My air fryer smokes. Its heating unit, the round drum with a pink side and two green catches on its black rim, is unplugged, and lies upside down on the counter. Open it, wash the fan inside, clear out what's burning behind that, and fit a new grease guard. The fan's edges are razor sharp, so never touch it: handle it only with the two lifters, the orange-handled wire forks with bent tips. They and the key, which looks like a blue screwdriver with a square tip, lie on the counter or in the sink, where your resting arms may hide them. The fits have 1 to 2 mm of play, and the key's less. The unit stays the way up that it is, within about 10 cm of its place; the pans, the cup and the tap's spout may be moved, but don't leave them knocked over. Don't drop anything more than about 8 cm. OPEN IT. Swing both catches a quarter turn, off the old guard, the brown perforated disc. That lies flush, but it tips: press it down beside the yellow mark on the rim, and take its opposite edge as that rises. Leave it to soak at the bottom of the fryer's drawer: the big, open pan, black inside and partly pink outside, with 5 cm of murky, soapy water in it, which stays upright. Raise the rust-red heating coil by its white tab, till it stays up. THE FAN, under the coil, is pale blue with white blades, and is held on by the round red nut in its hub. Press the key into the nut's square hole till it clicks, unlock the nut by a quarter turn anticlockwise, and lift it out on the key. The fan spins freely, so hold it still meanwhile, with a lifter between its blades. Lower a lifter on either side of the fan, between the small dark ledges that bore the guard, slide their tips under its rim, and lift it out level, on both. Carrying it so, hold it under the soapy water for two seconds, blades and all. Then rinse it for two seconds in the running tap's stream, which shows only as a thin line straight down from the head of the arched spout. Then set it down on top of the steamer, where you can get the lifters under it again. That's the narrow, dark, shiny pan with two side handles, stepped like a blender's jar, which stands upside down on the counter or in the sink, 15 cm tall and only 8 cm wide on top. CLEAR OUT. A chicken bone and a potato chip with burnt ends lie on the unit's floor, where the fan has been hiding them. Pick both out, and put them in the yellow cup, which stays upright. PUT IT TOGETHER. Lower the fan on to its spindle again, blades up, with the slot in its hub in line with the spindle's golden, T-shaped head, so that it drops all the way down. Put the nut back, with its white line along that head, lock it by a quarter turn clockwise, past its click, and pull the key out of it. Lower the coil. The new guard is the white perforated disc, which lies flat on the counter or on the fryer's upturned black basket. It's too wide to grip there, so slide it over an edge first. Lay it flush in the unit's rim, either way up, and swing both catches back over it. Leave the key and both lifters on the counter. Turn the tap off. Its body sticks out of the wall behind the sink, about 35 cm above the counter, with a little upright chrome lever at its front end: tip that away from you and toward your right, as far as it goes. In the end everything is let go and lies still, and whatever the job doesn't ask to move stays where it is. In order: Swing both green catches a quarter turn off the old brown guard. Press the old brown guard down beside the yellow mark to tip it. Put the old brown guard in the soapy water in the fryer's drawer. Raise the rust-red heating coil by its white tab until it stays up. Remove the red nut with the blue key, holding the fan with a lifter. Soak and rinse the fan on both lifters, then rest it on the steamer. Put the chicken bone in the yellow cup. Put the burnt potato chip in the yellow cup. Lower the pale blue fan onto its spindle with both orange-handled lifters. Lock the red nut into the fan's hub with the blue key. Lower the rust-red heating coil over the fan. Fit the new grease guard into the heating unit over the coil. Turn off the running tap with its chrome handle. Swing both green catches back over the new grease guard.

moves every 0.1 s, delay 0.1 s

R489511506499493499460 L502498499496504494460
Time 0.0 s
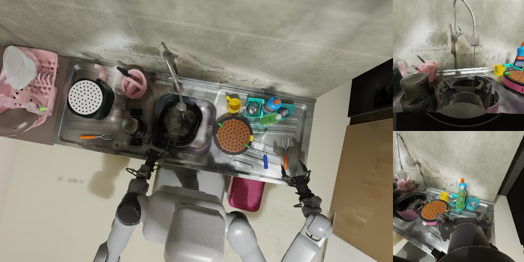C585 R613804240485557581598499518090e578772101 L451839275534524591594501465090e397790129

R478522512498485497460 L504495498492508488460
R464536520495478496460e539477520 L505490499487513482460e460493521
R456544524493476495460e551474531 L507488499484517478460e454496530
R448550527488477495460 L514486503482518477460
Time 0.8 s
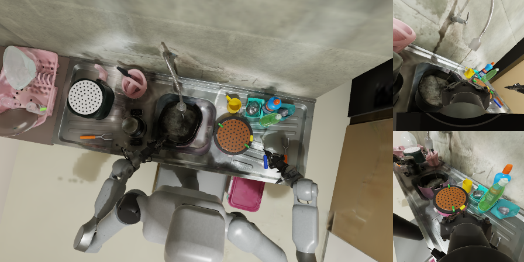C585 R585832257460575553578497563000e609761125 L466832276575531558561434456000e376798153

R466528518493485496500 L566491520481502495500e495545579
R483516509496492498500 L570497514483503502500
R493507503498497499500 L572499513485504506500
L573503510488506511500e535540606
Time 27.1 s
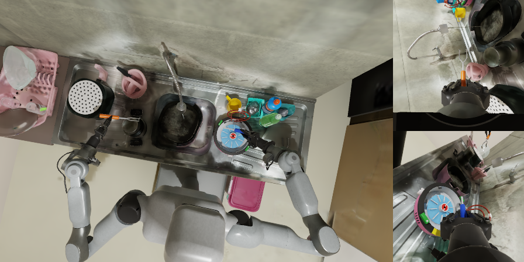C585 R558838282440563549481429568020e625758160 L400799297542536584462590481018e373786146

R487483500507479467490 L574494499520521509490
R487482498507478466490 L574496498520522509490
R489483495506479466490 L573499497520521508490e484501521
R489483493505479466490 L573500496521521508490e474491529
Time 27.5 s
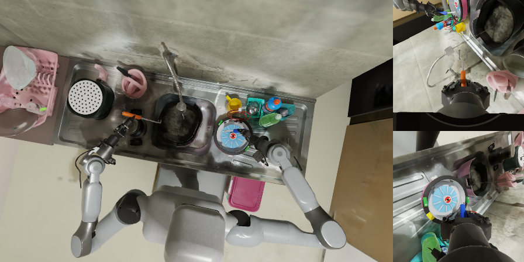C585 R555833282463583541433445551020e626746172 L428796297561518577449583521018e373793151

R490484491504480465490 L574508491520522509490
R492484490504480465490 L571509491520522508490
R492490489502482470490e478454547 L569510490521521508490
R494496491501485475490 L568512490522520509490
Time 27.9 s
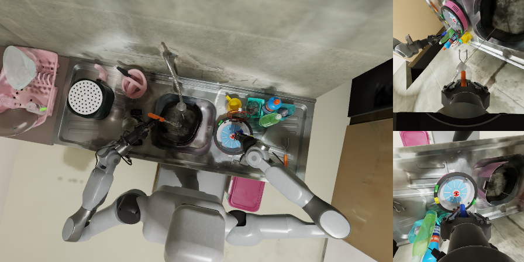C585 R554827279495592540406483528020e621727188 L457797293581505559452563561018e364792166

R494510493500491485490 L567514487522520510490
R495520495500495492490 L567515486523520510490
R498517495499498497490 L566517484523520511490
R498509494 L565518483524519512490e509521562
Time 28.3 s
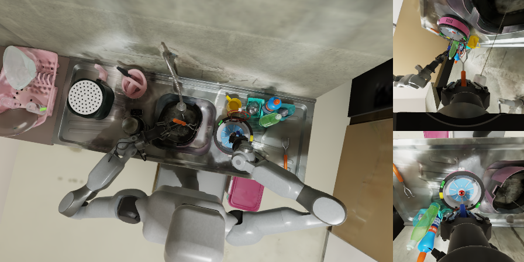C585 R553830278509591541402501518020e615719201 L484802288594502535466531589018e359796191

R499502497 L564517481526519514490e520530555
R499501498 L563517479526519514490
R499501498 L562516478526519515490
R499501498 L561518477526519517490
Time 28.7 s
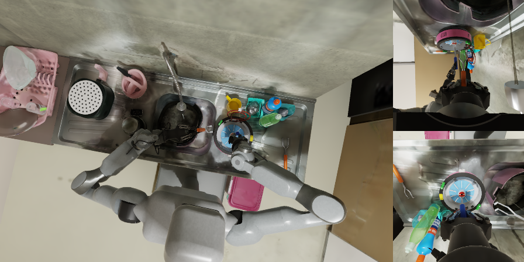C585 R553831277509591541402501518020e615719202 L509810279598513511490489599018e367807213

R499501498 L555517478524518516490
L550517479522518515490e531500562
L532523486514511510490e513485549
L516529493507506505490
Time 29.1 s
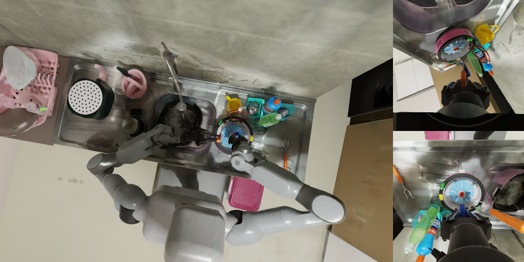C585 R552831277509591540402501518020e615719202 L530817270594532495519458589018e380812234

L504536497501502503490
L500532501e495486512
L498520501e495489508
L498509500
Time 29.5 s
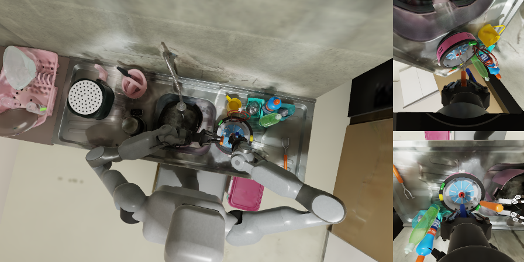C585 R552831277508591540402501518020e615719202 L533828269593536494523455586018e380807241

hold
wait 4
R501504500500499501490 L499503501
R501508501 L498506502
R502511500 L498509501e497488510
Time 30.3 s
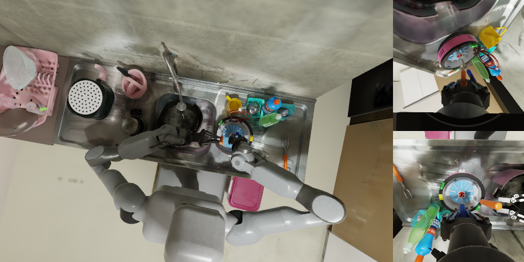C585 R552832277508591541401501516020e615719202 L533830269593536493523455586018e379805242

R502511500500500500490 L499510500500501501490e496484513
R501507500 L499510500
R500503500 L500508501
L500505500
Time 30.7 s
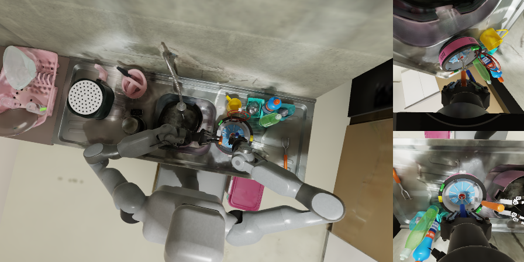C585 R553835276507591540401501516020e616721203 L532833270593536493524456586018e378801245

L500502499e499494505
L500501499e499493505
L500501499
hold
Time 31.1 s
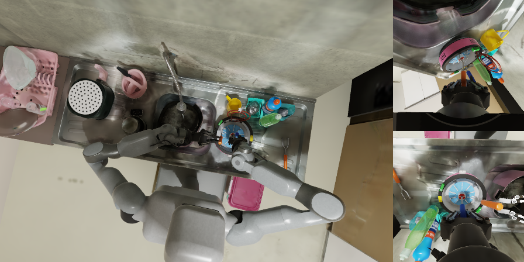C585 R553835277507591540401501516020e615721203 L532834270593537493524456586018e378800246

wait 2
R500502500
R500504501
R500504500
R500504500 Le498486510
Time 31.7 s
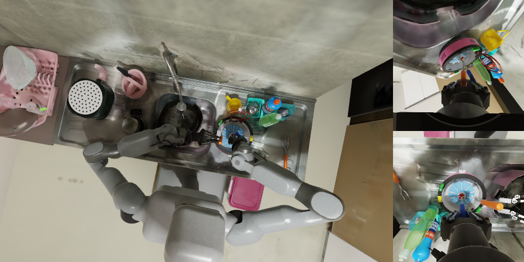C585 R552836277507591541401501516020e615721204 L532834269593536493524456586018e378800247

R500505500 Le498483513
R501504499
R501504499
R500505500
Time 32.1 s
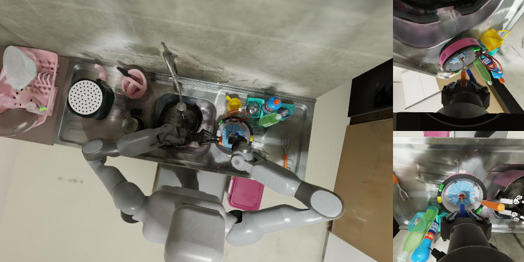C585 R552838277507591541401501516020e615721205 L532834269593537492525456586018e378796250

R500504499 Le499484512
R500500500
L500500500
hold
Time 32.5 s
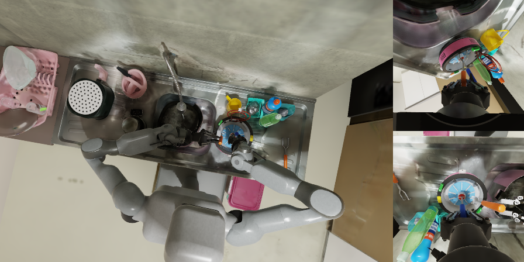C585 R552838277507591541401501516020e615721205 L532834269593537493524455586018e378794252

hold
hold
Le500506496
Le500506495
